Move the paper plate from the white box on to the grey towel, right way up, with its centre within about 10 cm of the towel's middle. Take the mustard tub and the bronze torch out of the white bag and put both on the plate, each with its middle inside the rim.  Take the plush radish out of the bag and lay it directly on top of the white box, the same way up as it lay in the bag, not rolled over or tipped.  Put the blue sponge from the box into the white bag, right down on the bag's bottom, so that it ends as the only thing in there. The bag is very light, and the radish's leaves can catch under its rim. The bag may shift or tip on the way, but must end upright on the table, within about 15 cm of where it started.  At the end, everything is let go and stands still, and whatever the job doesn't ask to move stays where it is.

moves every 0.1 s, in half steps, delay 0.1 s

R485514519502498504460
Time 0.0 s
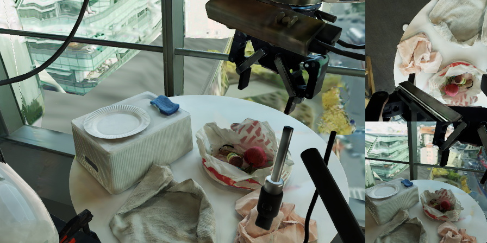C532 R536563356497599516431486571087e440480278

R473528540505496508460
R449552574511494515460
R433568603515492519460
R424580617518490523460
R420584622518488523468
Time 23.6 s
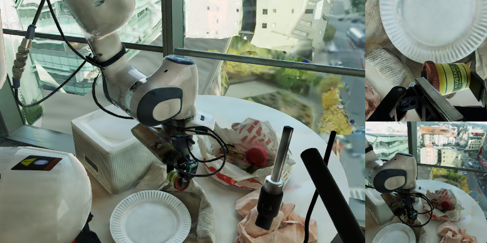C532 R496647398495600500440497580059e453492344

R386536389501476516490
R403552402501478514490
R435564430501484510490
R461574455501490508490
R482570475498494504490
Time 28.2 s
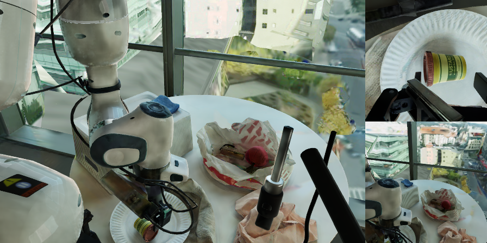C532 R478664379488599500428491569068e460497349

R536396556504538502485
R553410575506548504495
R566428584506554504500
R577454597506554504500
R587476606504554502500
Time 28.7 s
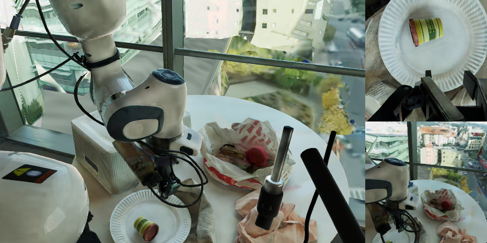C532 R488647391489599509447486584048e456489338

R596494616504556502500
R605510623502558500500
R613522629502560502500
R619530632504562502500
R621532634504562502500
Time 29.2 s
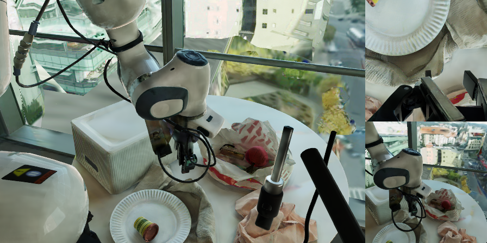C532 R504641411495598520479479596048e458492343

R621534634504562502500
R621534636504560502500
R620534638504560500500
R615540633504556500500
R611548627504550500500
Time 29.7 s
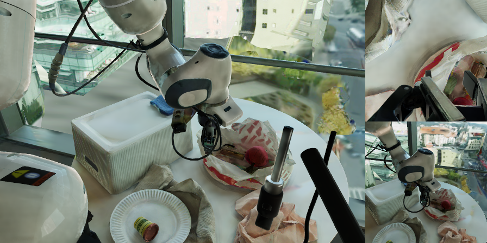C532 R525642434504596527517473595048e462504356

R604566617502540500500
R602584611500532502500
R595604600498522502500
R588618590496512500500
R571614575496506500500
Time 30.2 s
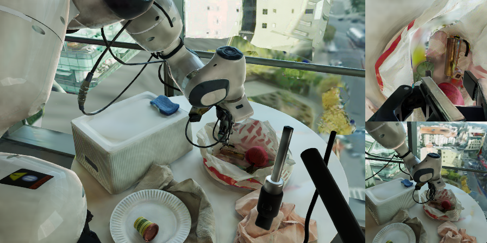C532 R542649452510595529538469587048e467521367

R554606564
R531578548
R514554535
R504536524
R497526516494498502500
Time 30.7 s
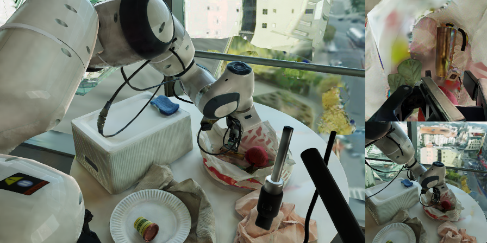C532 R551661459512595529539468586048e472538372

R495522510494498504500
R498520506
R502516502
R504510498
R504502498
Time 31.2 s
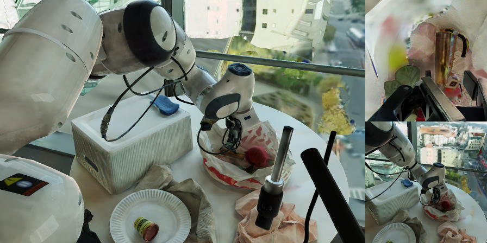C532 R550664461510596528539470587048e473541373

hold
R500494498
R498496498
R496496496
R496498496
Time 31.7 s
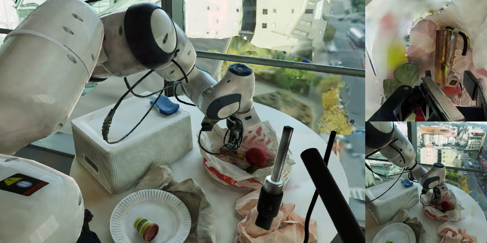C532 R551664461510596527539471587048e473543373

R496498496
R496498496
R496498496
R496498496
R500514506
R507528514500502498500
R511548521
R514564529
R516568529
R518564525
R517556521
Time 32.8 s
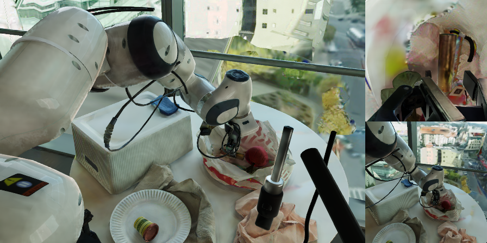C532 R550671463511596526540472587048e474549374

R517548519
R515532519
R513520517
R511512515
R511508513
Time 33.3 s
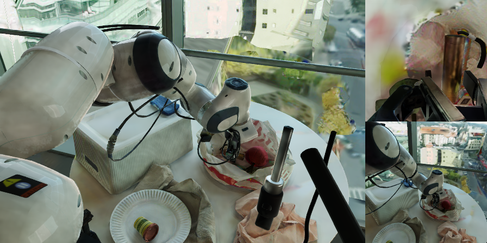C532 R551677463511596526539472588048e475556374

R511508511504500502460
R511508511504500502460
R509510509502500502460
R503508508502500502464
R498506506502500502473
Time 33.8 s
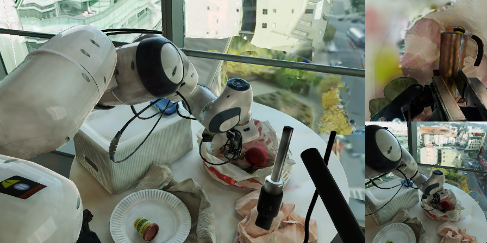C532 R553677465511596527539471587027e476557374

R496506502500500502474
R494506498500500500474
R494506496
R494506496
R494506496
R494506496
R496506496
R496506496
R496506494
R496504494
R498504494
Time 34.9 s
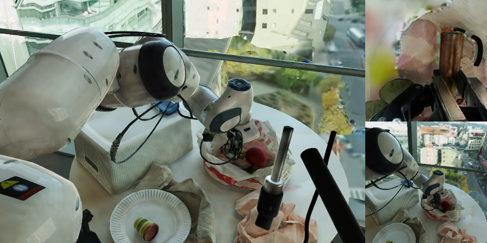C532 R553677466511595528540470587026e477558374

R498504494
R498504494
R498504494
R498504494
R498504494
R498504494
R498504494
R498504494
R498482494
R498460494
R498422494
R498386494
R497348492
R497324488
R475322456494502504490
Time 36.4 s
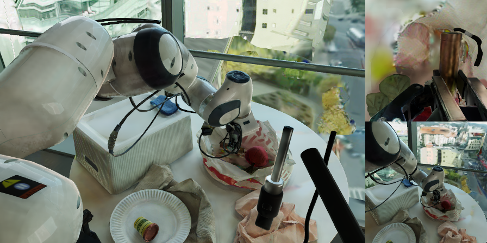C532 R552669467512595528539469587027e475550373

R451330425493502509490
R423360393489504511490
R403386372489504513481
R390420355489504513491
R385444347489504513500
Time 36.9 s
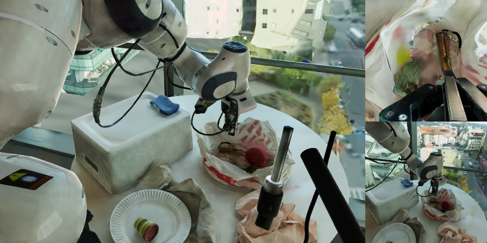C532 R543648458509597524542474587001e468528370

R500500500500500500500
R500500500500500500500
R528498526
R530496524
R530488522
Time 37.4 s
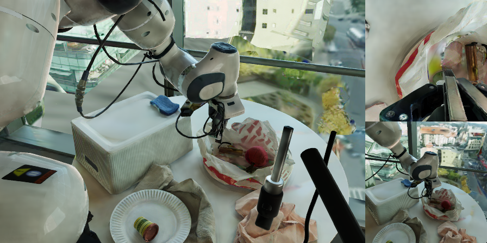C532 R533649448504598520543480588000e463519367

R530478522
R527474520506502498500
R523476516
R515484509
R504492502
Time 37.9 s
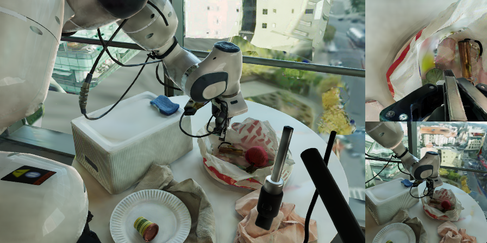C532 R536648451506597522543478588000e464520368

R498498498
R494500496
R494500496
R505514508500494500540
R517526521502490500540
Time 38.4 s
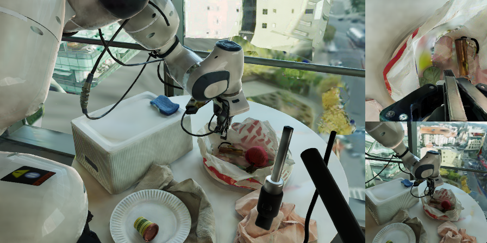C532 R537647451506597522543477587001e465521368

R539550541504480498540
R560572560506472496536
R571584567508468493527
R575588571508468493518
R562576562506472494509
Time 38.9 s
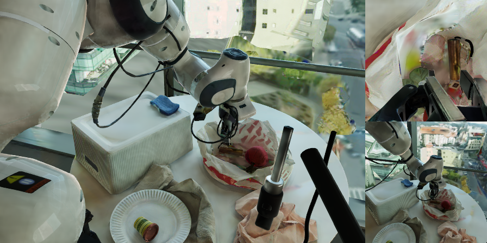C532 R543655458505597525533474591044e471530370

R550560557506476496500
R531538542504482496500
R516522531504488498500
R507512520502490500500
R501506514500492500500
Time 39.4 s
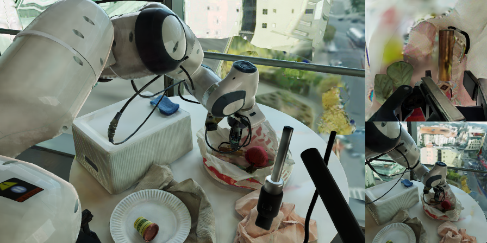C532 R550663464505596528525471593048e477543372

R501504508500492500500
R502506504500494500500
R502508502
R502506500
R500504500
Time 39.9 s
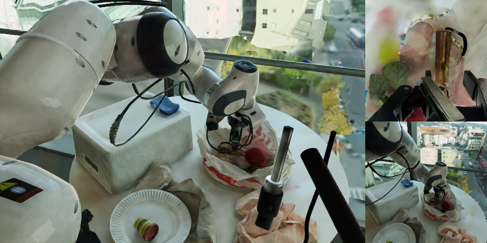C532 R550664466505596528522471593048e478545372

hold
hold
hold
hold
hold
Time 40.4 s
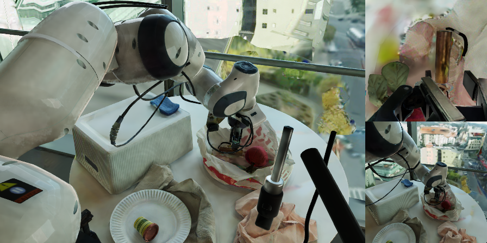C532 R550664466504596528522471593048e478546372

hold
R499514508
R497530518
R500550526
R506566532
R508568528
R510562523
R507552518
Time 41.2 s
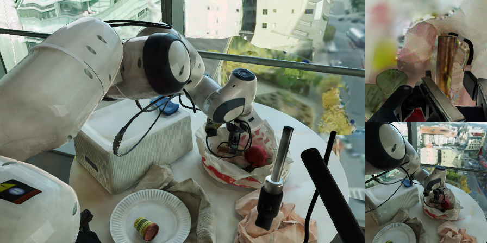C532 R550672469504596528520472594048e479554372

R503542516
R503526514
R503514512
R501508510
R500508506
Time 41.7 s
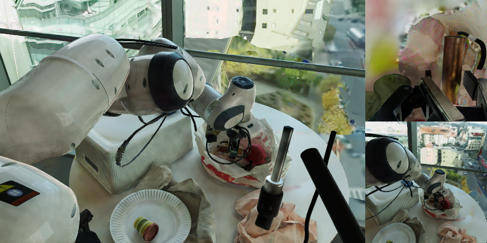C532 R550678470504596528520471594048e481562372

R500508504500504500460
R498508502500504500460
R498508500500502500460
R498508500500502500464
R500506498500500500473
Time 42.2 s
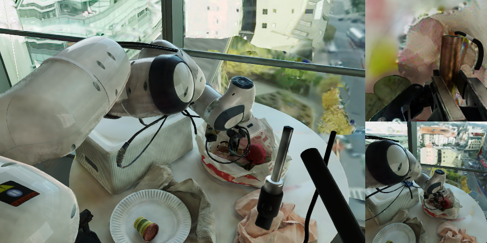C532 R550678471504596529522471593027e481563372

R498506498500500500473
R498506496500500500473
R498506496
R498506496
R498506496
R498506496
R498506496
R498506496
R498506496
R498506496
R498506496
R498506496
R498506496
R498506496
R498506496
R498506496
R498506496
R498506496
R498506496
R500484496
R500462496
R500424496
R500386496
R493348492
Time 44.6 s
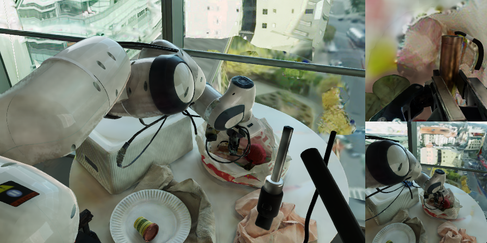C532 R551676472505596529522471593027e481561372

R485324485
R458322449494504504490
R434330414488506507490
R410362378487510509490
R392388355485512511490
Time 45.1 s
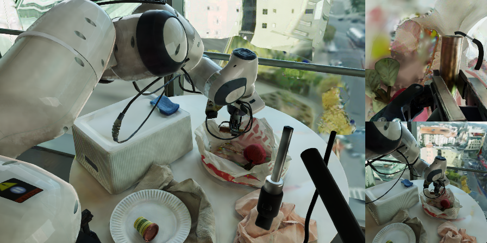C532 R549653471505595530523470592027e477541371

R381422336485514511490
R378444328487516509490
R378460322491516509490
R376468322490516507490
R376468322493518509490
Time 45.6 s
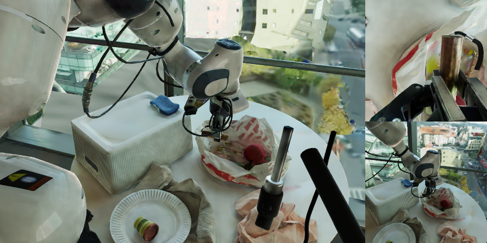C532 R530647449500598520531481593027e466517365

R376466326495518508490
R376464330497520508490
R378464332497520508490
R381466340499520508490
R385470345499518508490
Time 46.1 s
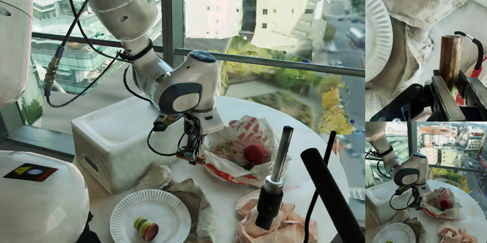C532 R509650422496599512539490592027e458502355

R392488355499518508490
R397504365499518508490
R414530386500516506490
R432550406500514504490
R459564435502510502490
